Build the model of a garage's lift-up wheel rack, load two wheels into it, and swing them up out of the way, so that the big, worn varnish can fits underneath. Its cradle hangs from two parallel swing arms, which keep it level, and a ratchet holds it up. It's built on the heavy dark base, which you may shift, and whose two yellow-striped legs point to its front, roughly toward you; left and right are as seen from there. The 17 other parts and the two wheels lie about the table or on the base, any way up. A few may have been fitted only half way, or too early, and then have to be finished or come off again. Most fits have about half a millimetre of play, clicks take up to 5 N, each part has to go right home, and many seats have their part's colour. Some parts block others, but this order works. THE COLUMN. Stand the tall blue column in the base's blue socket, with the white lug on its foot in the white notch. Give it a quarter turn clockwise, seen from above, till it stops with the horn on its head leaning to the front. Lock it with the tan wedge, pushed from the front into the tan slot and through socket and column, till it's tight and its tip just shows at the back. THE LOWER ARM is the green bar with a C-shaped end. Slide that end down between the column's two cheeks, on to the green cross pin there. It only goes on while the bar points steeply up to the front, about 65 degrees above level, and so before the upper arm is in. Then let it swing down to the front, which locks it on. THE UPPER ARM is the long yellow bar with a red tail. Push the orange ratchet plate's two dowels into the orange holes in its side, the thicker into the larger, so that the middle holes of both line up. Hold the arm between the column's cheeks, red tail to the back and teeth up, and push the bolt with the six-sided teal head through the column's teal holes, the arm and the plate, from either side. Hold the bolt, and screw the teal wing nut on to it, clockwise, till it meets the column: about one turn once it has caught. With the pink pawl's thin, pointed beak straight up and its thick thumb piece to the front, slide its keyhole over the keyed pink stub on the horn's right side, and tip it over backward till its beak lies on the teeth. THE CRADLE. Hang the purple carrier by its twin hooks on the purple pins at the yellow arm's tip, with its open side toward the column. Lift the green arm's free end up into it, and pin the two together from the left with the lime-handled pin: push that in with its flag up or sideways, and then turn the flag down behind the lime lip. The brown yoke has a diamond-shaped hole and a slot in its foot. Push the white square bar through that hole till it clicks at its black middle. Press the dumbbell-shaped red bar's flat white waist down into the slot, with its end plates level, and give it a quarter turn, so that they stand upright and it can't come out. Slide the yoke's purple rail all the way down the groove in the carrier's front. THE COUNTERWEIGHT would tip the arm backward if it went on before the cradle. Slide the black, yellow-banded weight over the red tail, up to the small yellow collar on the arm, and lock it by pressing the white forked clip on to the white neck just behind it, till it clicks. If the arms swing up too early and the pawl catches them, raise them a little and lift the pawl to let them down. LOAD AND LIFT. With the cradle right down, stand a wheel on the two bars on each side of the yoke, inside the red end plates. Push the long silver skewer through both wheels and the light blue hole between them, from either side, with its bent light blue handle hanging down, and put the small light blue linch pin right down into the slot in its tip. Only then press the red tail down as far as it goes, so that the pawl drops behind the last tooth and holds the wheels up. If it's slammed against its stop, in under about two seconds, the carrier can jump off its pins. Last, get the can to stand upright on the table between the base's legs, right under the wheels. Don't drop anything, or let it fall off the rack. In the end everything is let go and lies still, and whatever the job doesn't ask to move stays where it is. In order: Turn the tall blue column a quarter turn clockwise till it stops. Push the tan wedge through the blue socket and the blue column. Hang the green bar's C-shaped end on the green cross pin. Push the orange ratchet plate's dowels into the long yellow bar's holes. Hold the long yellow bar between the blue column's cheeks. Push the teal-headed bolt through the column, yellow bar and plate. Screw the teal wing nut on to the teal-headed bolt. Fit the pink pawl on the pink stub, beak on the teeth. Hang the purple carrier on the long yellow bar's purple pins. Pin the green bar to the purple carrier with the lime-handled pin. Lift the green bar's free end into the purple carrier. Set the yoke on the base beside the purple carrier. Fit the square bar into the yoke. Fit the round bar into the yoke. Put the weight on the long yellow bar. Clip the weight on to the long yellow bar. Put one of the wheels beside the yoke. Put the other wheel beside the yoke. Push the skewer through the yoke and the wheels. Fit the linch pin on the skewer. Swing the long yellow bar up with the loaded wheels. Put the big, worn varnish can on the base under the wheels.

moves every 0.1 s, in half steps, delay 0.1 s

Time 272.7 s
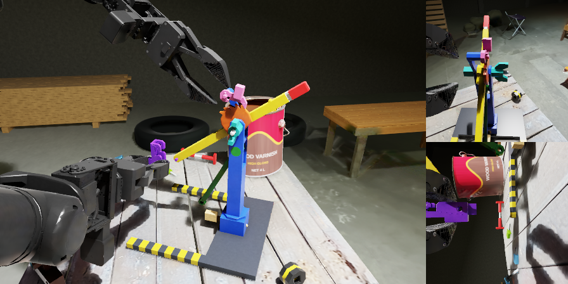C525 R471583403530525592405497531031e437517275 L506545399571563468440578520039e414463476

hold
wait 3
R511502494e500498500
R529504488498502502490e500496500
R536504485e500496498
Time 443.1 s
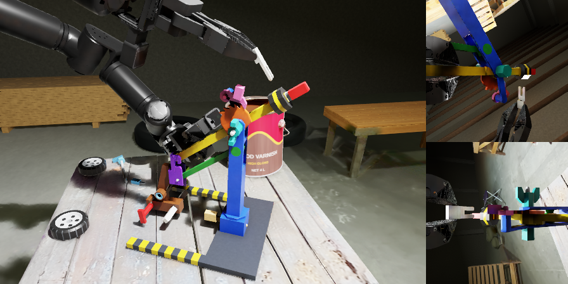C525 R519523382586542473531497595022e446461326 L498566391531460414443419517016e416537470

R504504503498500498490
R505504503
R504504503
R504502503
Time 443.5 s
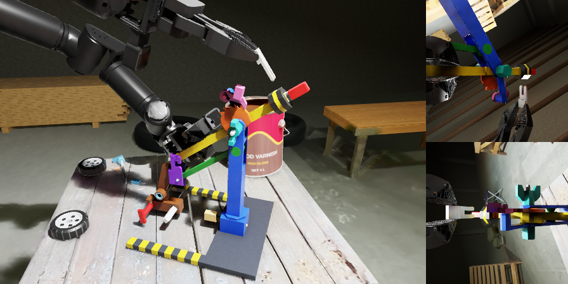C525 R520523382587541473531497595022e446461327 L498566391531460414443419517016e416537470

R504504503
R504504503500502500490
R504504503
R504504503
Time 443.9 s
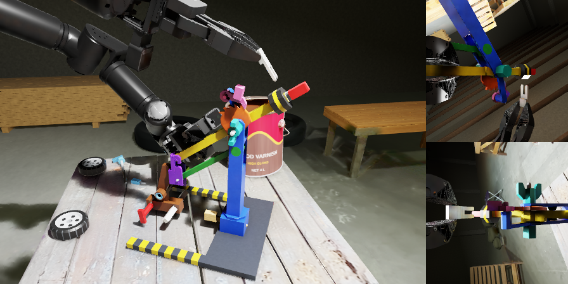C525 R521524383587541472531497595022e446462327 L498566391531460414443419517016e416537470

R504502503500500498490
hold
hold
hold
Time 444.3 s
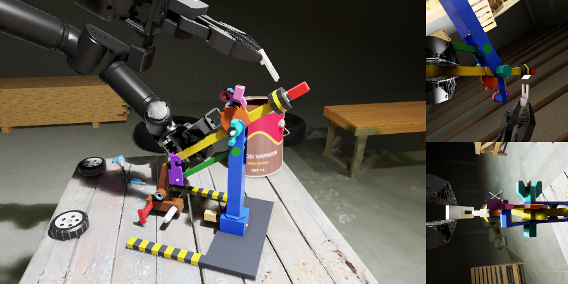C525 R521524383587541472532497595022e447462328 L498566391531460414443419517016e416537470

hold
R504506499e502504502
R511516498e506510501
R513518497498498498490e506512501
R507512497e504508501
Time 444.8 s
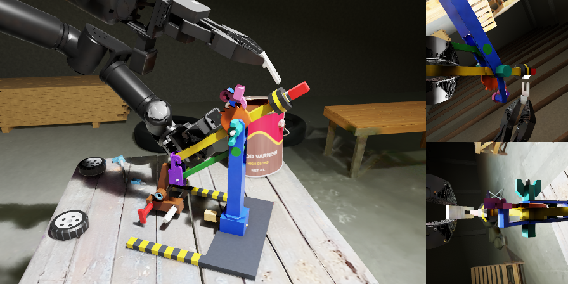C525 R523525383587540472531497595022e447463328 L498566391531460414443419517016e416537470

R500504498
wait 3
R500500500
R502502500
R502504500
R504504499
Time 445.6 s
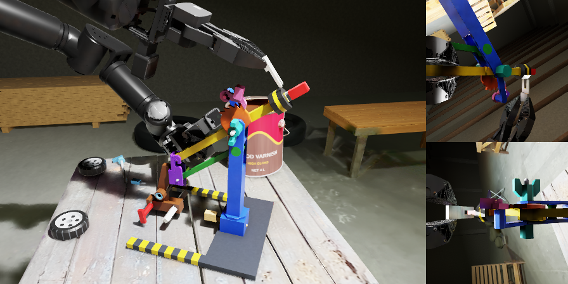C525 R523527383588539473531497595022e447464328 L498566391531460414443419517016e416537470

R504504499
R504504499
R504504499e508514493
R504504499e508514493
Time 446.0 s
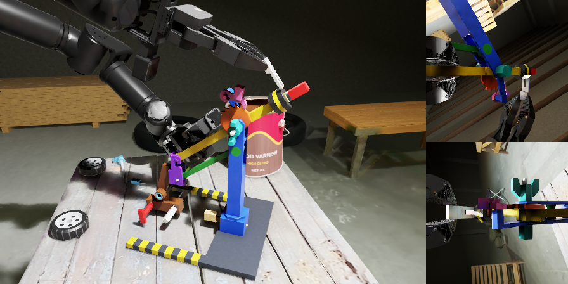C525 R524527383588539473531497595022e448465328 L498566391531460414443419517016e416537470

R505506497
R504504499
R504504499
R504504499
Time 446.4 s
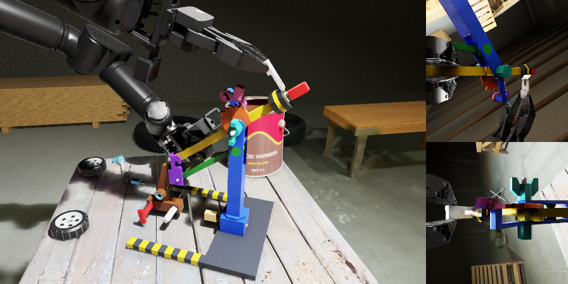C525 R524528382588539473531497595022e449466328 L498566391531460414443419517016e416537470

R504504499
R504506499
R504506499
R504506499
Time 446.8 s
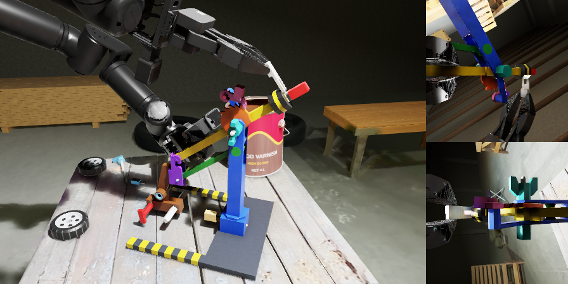C525 R525529382588539473531497595022e449467327 L498566391531460414443419517016e416537470

R504504499e506512493
R504504499e506514493
R505506497
R502506498
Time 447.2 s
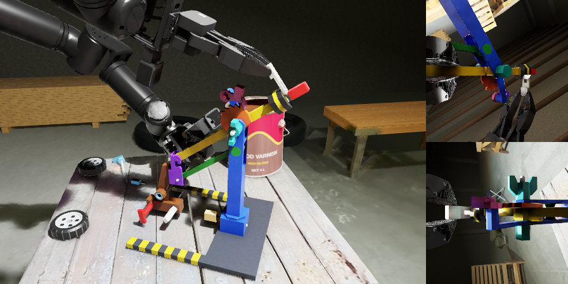C525 R525530382588539473531497595022e450469327 L498566391531460414443419517016e416537470

R502506498
R502506498
R504506499
R504508499
R505508497
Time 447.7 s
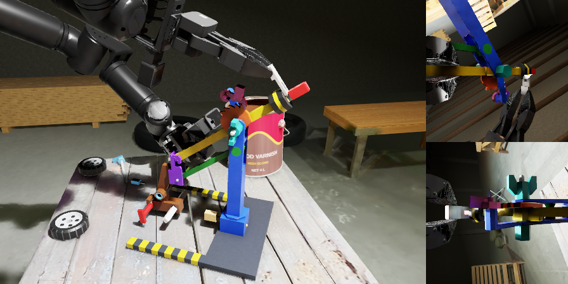C525 R526530382588539473531497595022e450469327 L498566391531460414443419517016e416537470

R503508496
R503508496
R505510497
R505510497
R503508496
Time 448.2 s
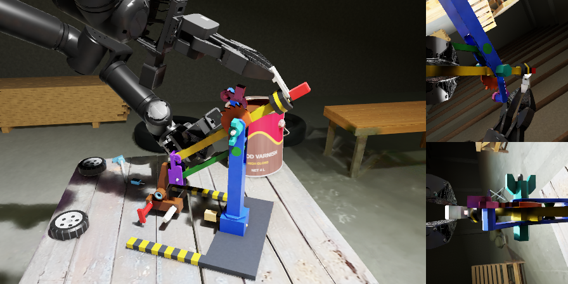C525 R527531382588539473531497595022e450470327 L498566391531460414443419517016e416537470

R503508496e506514493
R503508496e506514493
R505510497
R504508499
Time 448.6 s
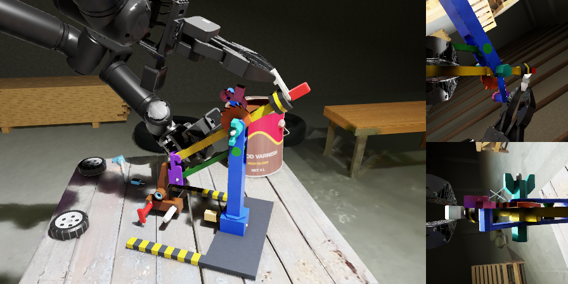C525 R527532382588539473531497595022e451472326 L498566391531460414443419517016e416537470

R502508498
R502506498
R502508498
R505508497
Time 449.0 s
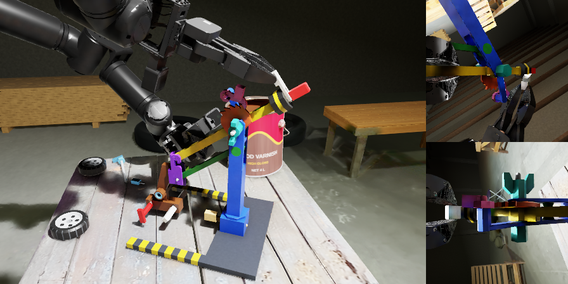C525 R528533382588539473531497595022e451472326 L498566391531460414443419517016e416537470

R505508497
R505508497
R502508498
R502508498
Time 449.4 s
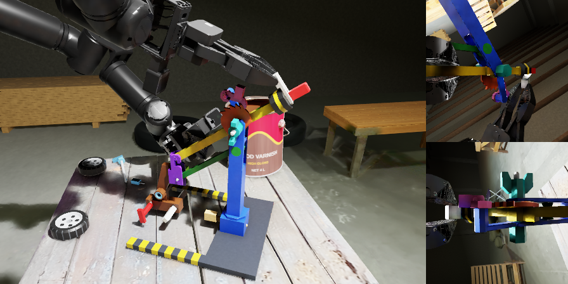C525 R528533381588539473531497595022e451473326 L498566391531460414443419517016e416537470

R502506498
R502504498
hold
hold
R500504498
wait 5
R500502500500500502519
R500502500500500502519
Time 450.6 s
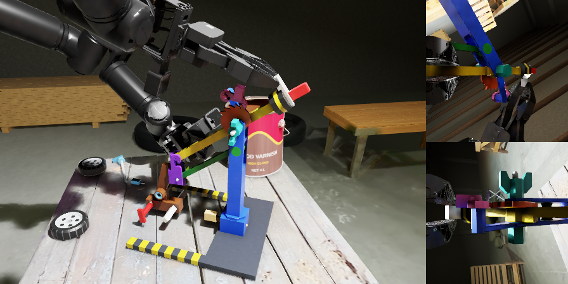C525 R529534381588539473531497595022e451473326 L498566391531460414443419517016e416537470

R500502500500500500517
R502496500500500498507
hold
hold
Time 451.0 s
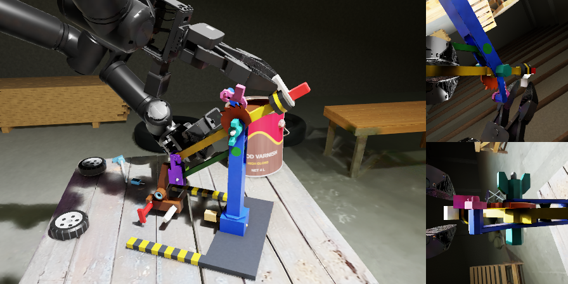C525 R529535381588540473531497595039e451473326 L498566391531460414443419517016e416537470

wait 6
R473486511e495488505
R423464527e487470514
R407458535e484464517
R446476523e490478510
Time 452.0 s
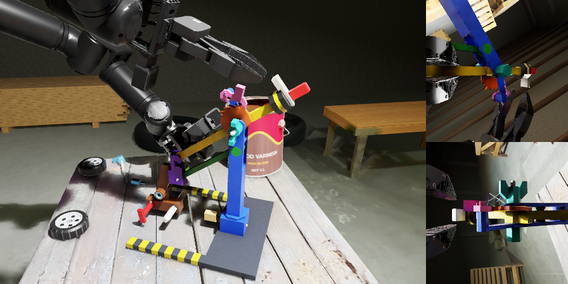C525 R523532382587540471533498594039e451471327 L498566391531460414443419517016e416537470

R487492505
hold
hold
hold
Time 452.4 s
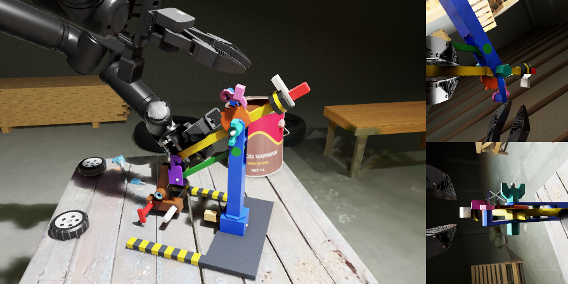C525 R516529385588539473531497595039e449468329 L498566391531460414443419517016e416537470

L500500500500500500520
L500500500500500500520
L500500500500500500517
L500500500500500500508
hold
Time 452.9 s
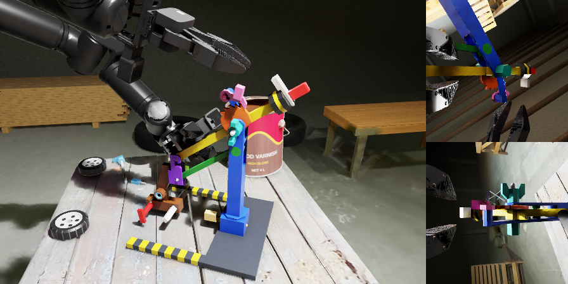C525 R516529385588539473531497595039e449468329 L498566391531460414443419517033e416537470

hold
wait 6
L492512527e494502507
L474536576e482508517
L466550593e477512522
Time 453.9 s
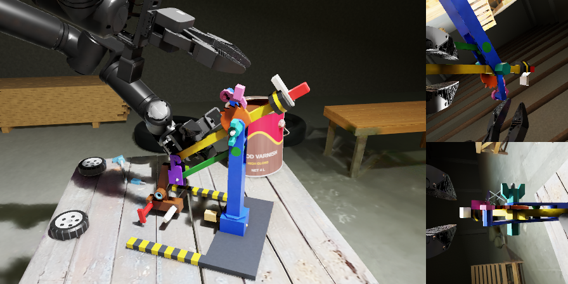C525 R516529385588539473531497595039e449468329 L497566395530459414442420518034e415537470

L480538557e483508513
L493512513
hold
hold
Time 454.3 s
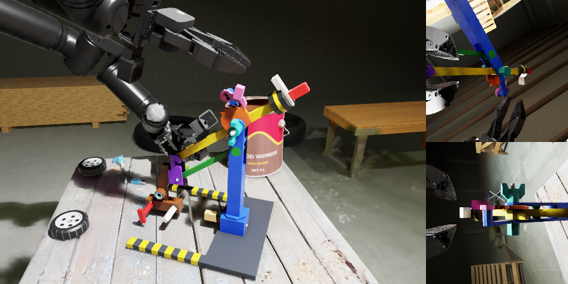C525 R516529385588539473531497595039e449468328 L494572405531460414443419516034e413538473

hold
R484510497502502509500e501500494
R445530488507502526500e501498474
R399544485511502543500e501496455
R371542483512500550500e499494445
R374526488511498545500e497496448
